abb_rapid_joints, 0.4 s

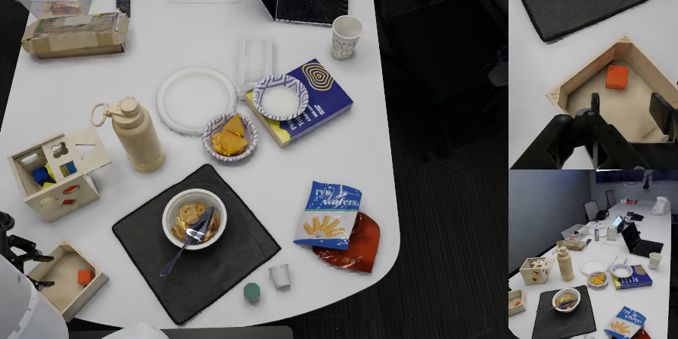R joints 32 27 21 -139 -48 128 -6, 260 236 106, 13 -56 -82, -98 -20 -2, 52. Camera 12 -212 1087, 45 -1 -90, -2 -100 0
MoveAbsJ [31.7,27.2,21.5,-139.4,-48.0,128.5,-5.8], vmax, fine, tool0;
g_MoveTo 52.4;

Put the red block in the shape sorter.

MoveAbsJ [31.9,35.2,16.3,-138.4,-55.6,134.3,-1.7], vmax, fine, tool0;
